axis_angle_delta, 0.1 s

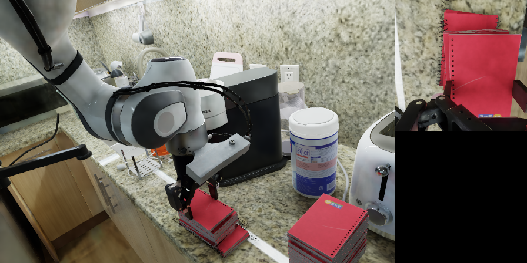R 533 83 80, -1 1 -100, -100 -6 1, 76. Camera 302 -333 498, 48 76 -43, 77 -60 -20

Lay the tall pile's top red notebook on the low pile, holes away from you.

position: 0.4 -0.3 -0.6; rotation: -0.14 -0.18 0.97 2.2; gripper: 3.6
